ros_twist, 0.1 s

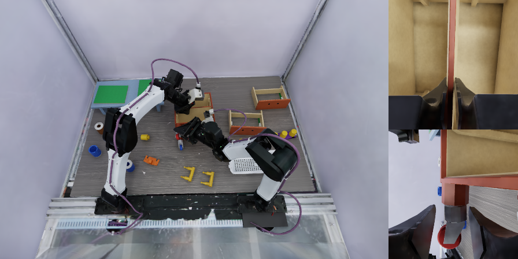R 299 48 129, 63 73 -24, 4 -34 -94, 39. L 421 9 112, 11 -62 -78, -99 -11 -5, 8. Camera -164 -24 929, 51 0 -86, -1 -100 -1

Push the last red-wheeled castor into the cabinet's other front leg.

right_twist: {linear: {x: -0.088, y: -0.099, z: 0.013}, angular: {x: -0.65, y: 0.08, z: -0.03}}
right_gripper: {position: 0.040}
left_twist: {linear: {x: 0.000, y: 0.000, z: 0.000}, angular: {x: 0.00, y: 0.00, z: 0.00}}
left_gripper: {position: 0.000}
